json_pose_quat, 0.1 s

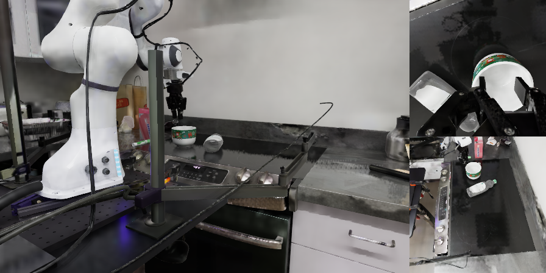R 558 160 149, 9 -2 -100, 32 95 0, 46. Camera -444 -625 295, 83 52 -19, 53 -85 0
{"arm": {"position": [0.558, 0.160, 0.149], "rotation": [0.044, 0.160, 0.986, -0.005], "gripper": 0.046}}

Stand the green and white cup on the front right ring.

{"arm": {"position": [0.580, 0.121, 0.146], "rotation": [0.008, 0.198, 0.980, 0.008]}}
